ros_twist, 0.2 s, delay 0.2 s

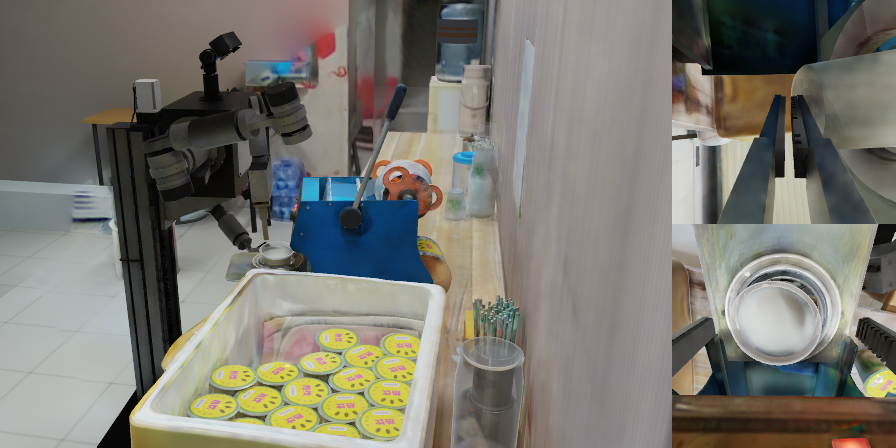R 177 -191 271, 7 1 -100, -14 99 0, 92. L 196 -177 100, 46 -87 20, -10 18 98, 4. Camera 519 -1777 870, -10 93 -34, 99 10 0

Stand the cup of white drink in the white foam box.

right_twist: {linear: {x: 0.003, y: -0.020, z: -0.086}, angular: {x: -0.01, y: 0.03, z: -0.03}}
right_gripper: {position: 0.091}
left_twist: {linear: {x: -0.002, y: 0.000, z: 0.000}, angular: {x: 0.07, y: 0.02, z: 0.02}}
left_gripper: {position: 0.003}
